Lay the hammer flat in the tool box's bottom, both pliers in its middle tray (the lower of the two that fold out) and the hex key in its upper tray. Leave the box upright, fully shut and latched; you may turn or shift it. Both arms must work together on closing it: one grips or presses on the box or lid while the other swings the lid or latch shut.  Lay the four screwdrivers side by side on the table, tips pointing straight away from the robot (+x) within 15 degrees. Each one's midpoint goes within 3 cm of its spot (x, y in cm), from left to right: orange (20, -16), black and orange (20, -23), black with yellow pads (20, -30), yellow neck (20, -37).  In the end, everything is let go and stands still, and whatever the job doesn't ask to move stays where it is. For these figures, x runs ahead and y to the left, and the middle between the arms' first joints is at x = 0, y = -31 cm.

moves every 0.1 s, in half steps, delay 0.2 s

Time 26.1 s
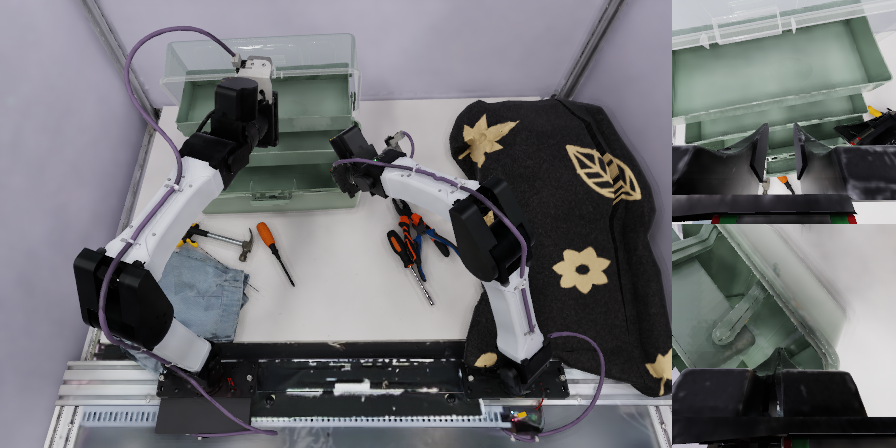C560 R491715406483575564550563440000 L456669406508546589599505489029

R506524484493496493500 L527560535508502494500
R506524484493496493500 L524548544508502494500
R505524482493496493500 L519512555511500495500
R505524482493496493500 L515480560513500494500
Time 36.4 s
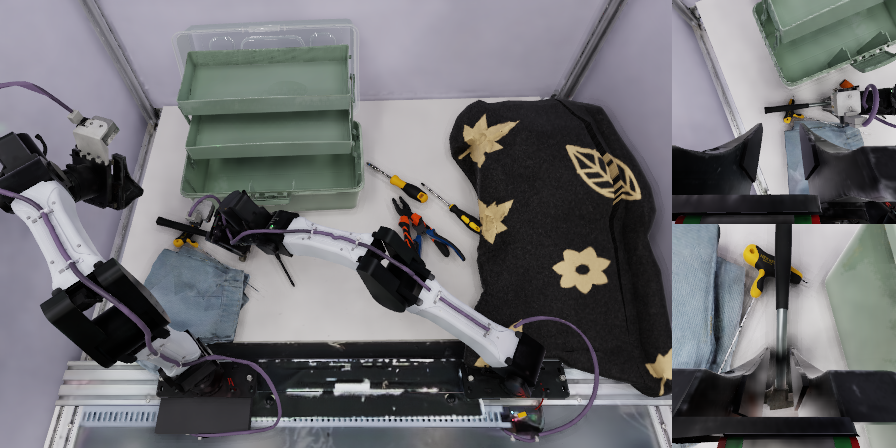C560 R421734375425560528525487596027 L390676375527561574594501465043

R504514499
R506514498
R506514498
R506514498
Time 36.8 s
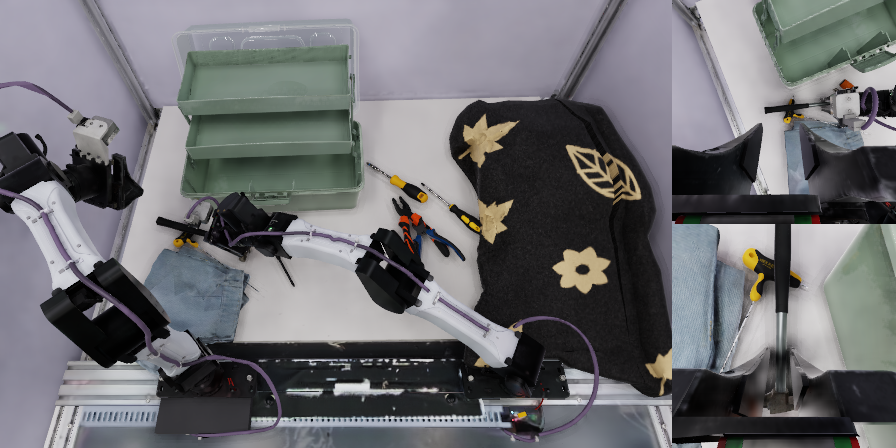C560 R421734375425559529525485596027 L390676375527561574594501465043

R506514498498500497473
R506514498498500497473
R506512498498500497484
R507512495496498498489
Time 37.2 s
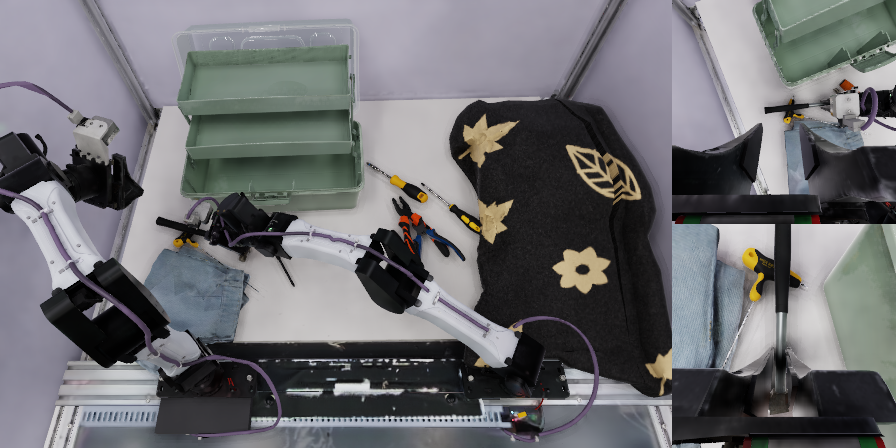C560 R420734375425559530526484595014 L390676375527561574594501465043

R507512495496498498488
R505512497498498497488
R512478489
R517446483497500500490
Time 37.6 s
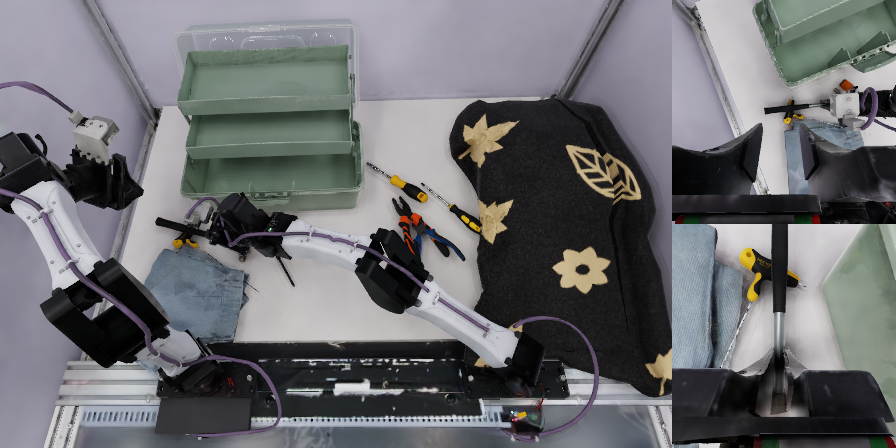C560 R420734375425559530526484595012 L390676375527561574594501465043

R526424472
R537404462493500497490
R540382450490500500490
R542360441489500505490
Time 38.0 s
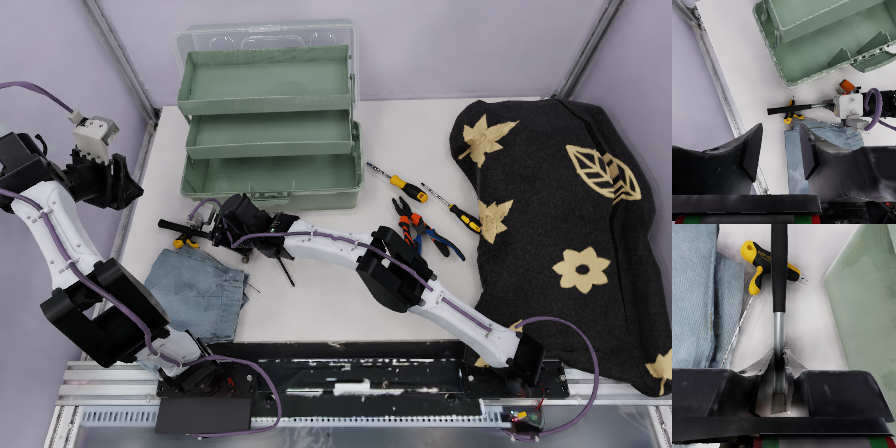C560 R423734374426561530525484595012 L390676375527561574594501465043

R546340436490502510490
R544322437490502514490
R555310456494504523490
R567302477499508530490
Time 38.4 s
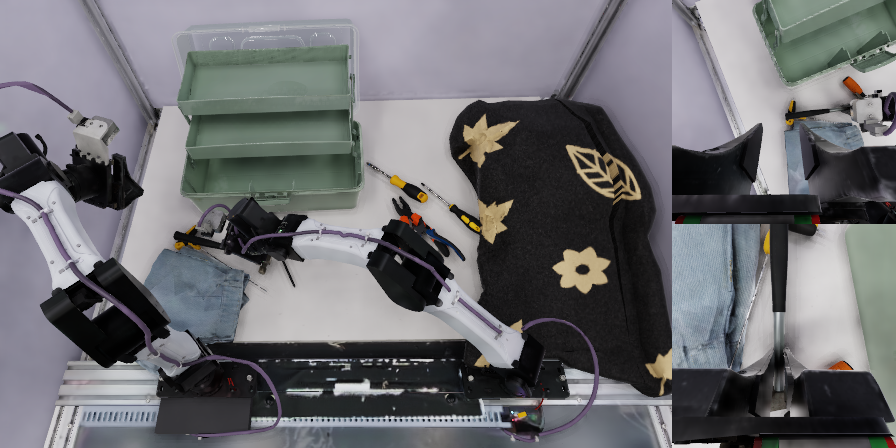C560 R435733365435572524524490596012 L390676375527561574594501465043

R588298499505510535490
R594292519509512540490
R603296538513514542490 L510542515490512507500
R604304544516516543490 L521586529479522515500
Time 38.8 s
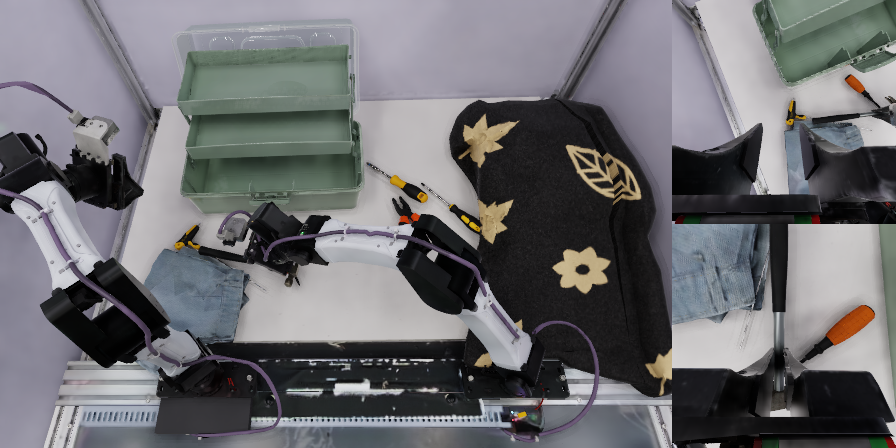C560 R454728355441579519525495597012 L390676375527561574594501465043

R604316540519514541490 L530626543471532521500
R602328531519510538490 L534650545466538524500
R604338527520512535490 L525652529467532523500
R612350524517516532490 L519642516473526521500
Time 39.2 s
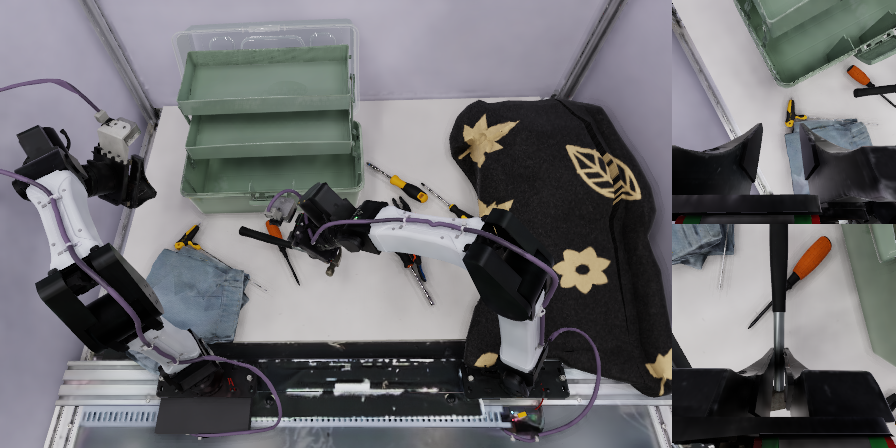C560 R478716358442578524535497594012 L394687381532569565589501455043

R623366521517526527490 L512626504482514515500
R630382518516534526490 L508614497491508511500
R634394516514540524490 L502578496496504508500
R638402515513544522490 L499546496498502504500
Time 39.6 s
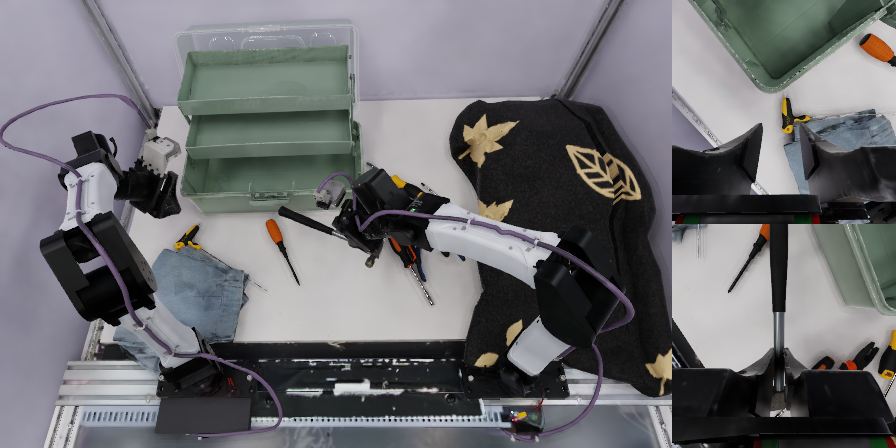C560 R500707360443576531546497589012 L399708384534580550583499444043

R638408515513548522490 L500518500
R637414514511548522490 L503510498
R641422513510550518490 L505510494
R644428514509550516490 L506510491
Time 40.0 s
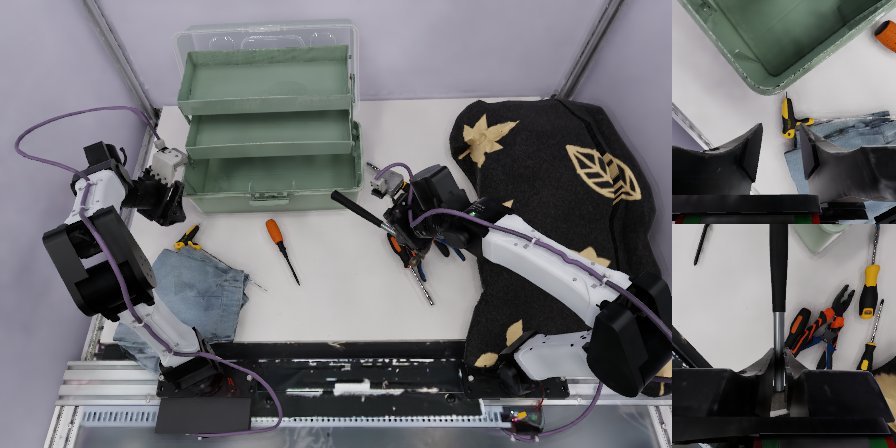C560 R525702360451576542564499577012 L398715384533581549583500444043

R590436510510534515490 L506510491
R537442508515516514490 L506510491
R492444506518500515490 L506510491
R479444512520496515490 L504504495
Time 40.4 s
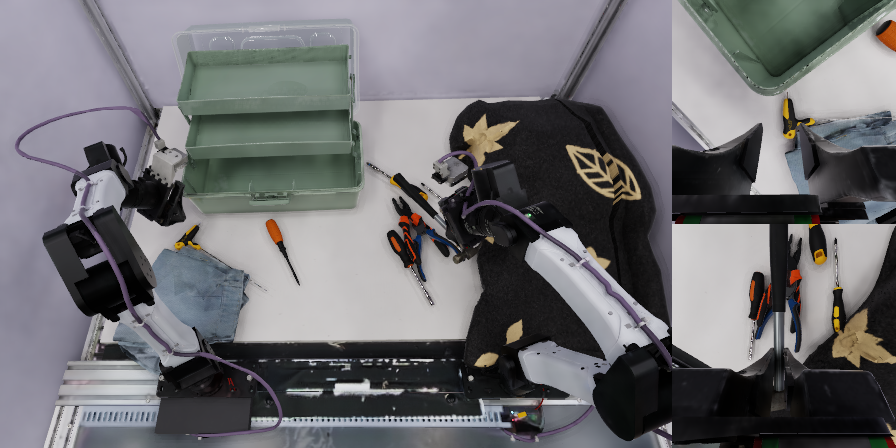C560 R549699361464578551582501557012 L398715384533581549583500444043

R480440517523498516490
R479440519523498516490
R481442518522498514490
R483450522519500513490
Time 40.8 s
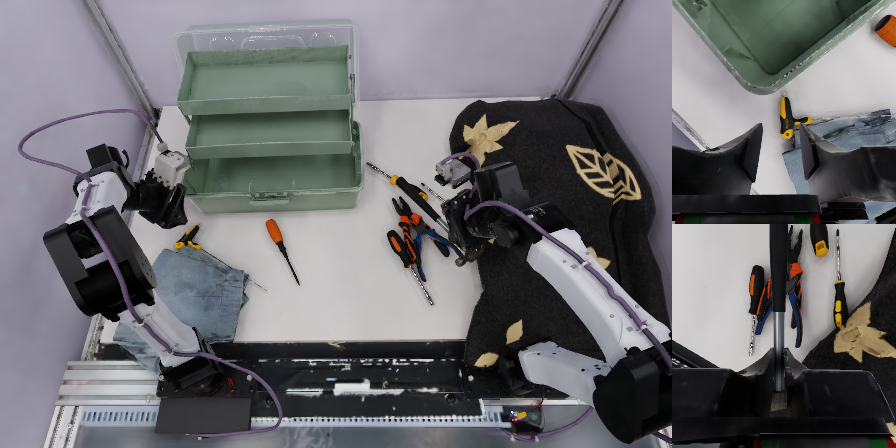C560 R549699359464579550582502557012 L399716383533581547582500443043

R488462521516500508490
R491472519512500506490
R496478515508500504490
R497486510
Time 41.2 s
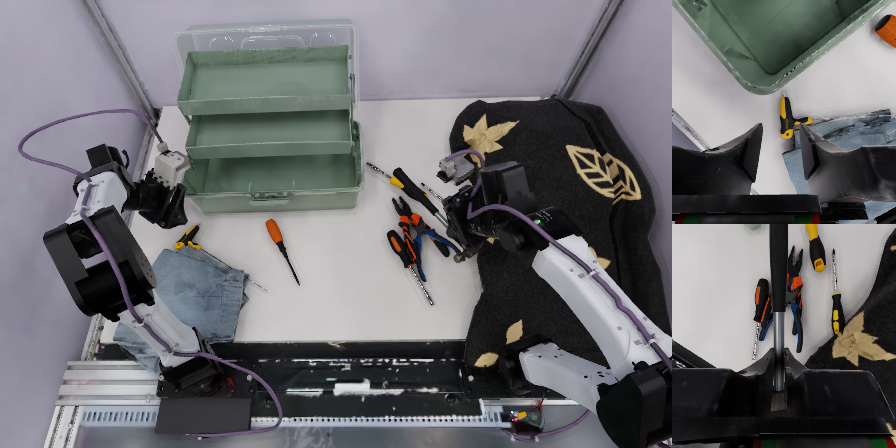C560 R547695360460573555582502558012 L399716383533581547582500443043

R501492504
hold
R504504499
R503504498
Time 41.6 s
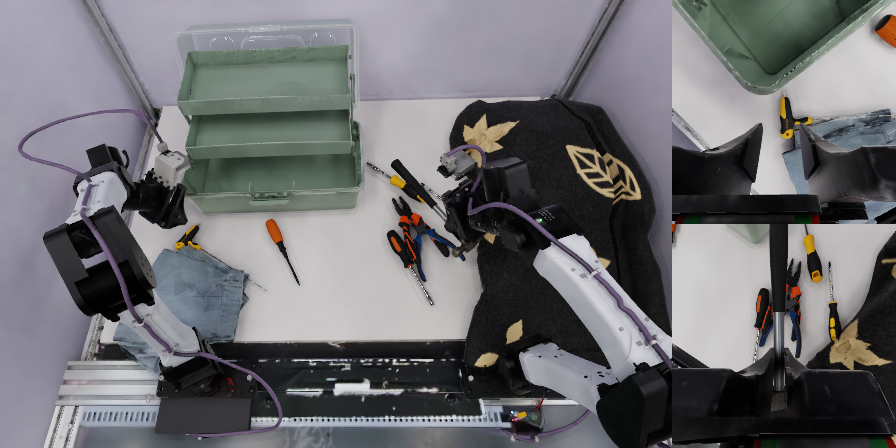C560 R546692362458571557581502558012 L399716383533581547582500443043

R502504499
R500504497
R502504499
R502504499
R502504499
R500504497
R502504499
R502504499
hold
L507504493501494502500
L511512485501490502500
L511514485501490502500
L507512493500492500500
L500508503502494499500
L498508504
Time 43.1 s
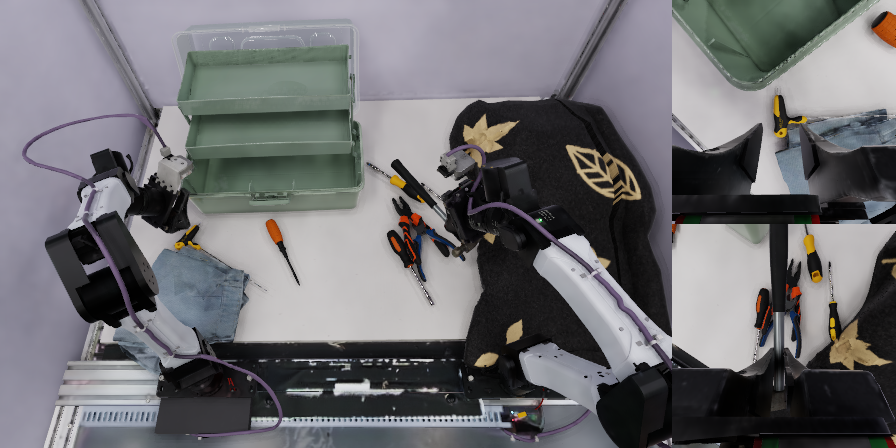C560 R546692362458571557581502558012 L401717380532582548583500444043

L501536502
L502562503
L505580504
L505586507
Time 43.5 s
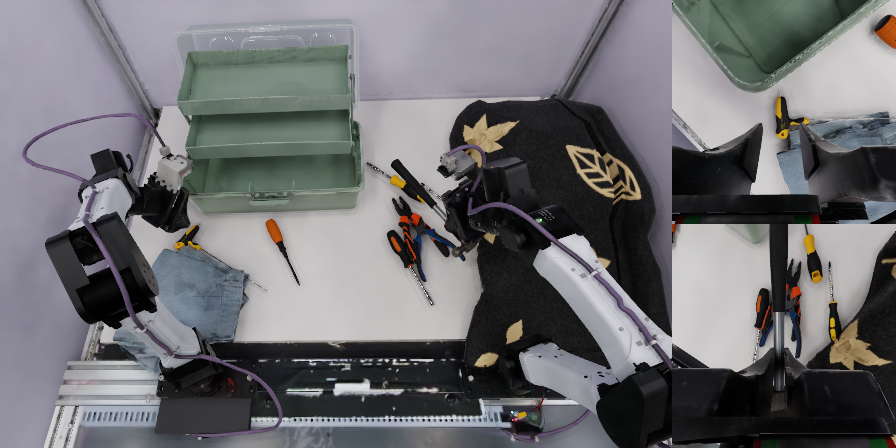C560 R546692362458571557581502558012 L400718381531581549584501445043

L502576510
L501566512
L501558512
L501556509
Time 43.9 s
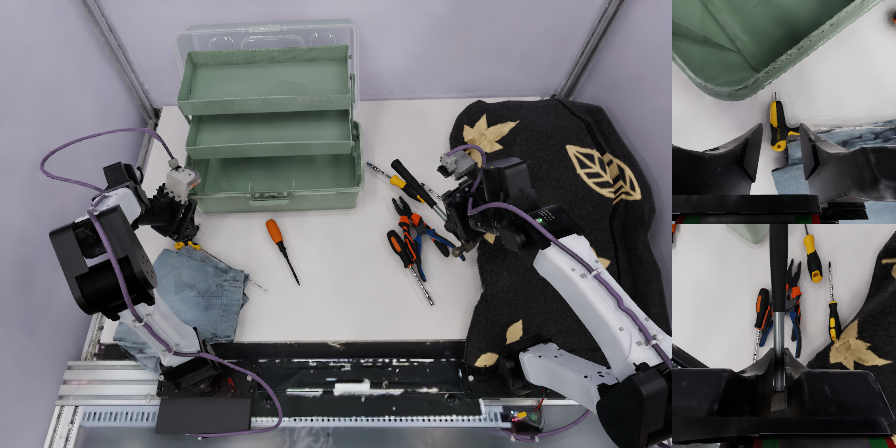C560 R546692362458571557581502558012 L401728381532581549584500445043

L502546503
L501536502
L502526499
L502522499
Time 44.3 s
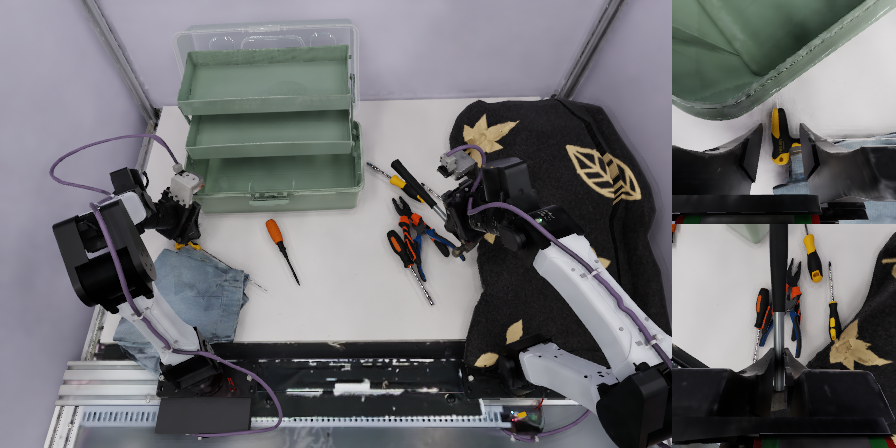C560 R546692362458571557581502558012 L401733382531581550584501445043

L504524495496496498500
L504524492494496499500
L504522492494496499500
L502514496
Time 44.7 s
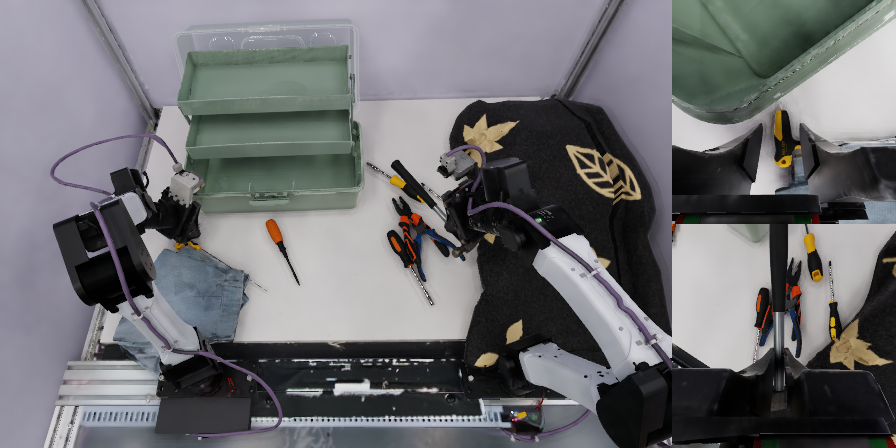C560 R546692362458571557581502558012 L401734383531581551584502446043

L500504500
hold
hold
hold
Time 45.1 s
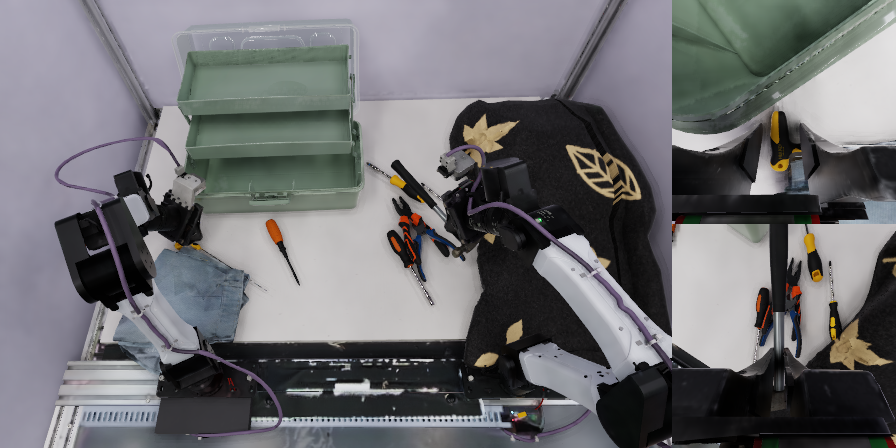C560 R546692362458571557581502558012 L402736382530581550585501447043

hold
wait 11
L500502497499502498460
L500502497499502498460
L500502497499500498469
